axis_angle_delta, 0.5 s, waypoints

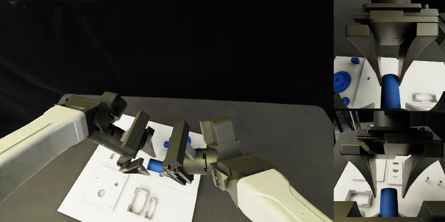R 365 7 100, 12 86 -50, 99 -14 0, 29. L 374 58 97, -14 -79 -60, -99 15 2, 53. Camera 198 -25 569, 62 9 -78, 10 -99 -3

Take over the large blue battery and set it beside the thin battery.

right position: 0.0 0.0 0.0; rotation: -0.77 -0.14 -0.62 0.4; gripper: 0.0
left position: -0.2 -0.8 0.5; rotation: -0.35 -0.78 0.52 1.6; gripper: 5.2
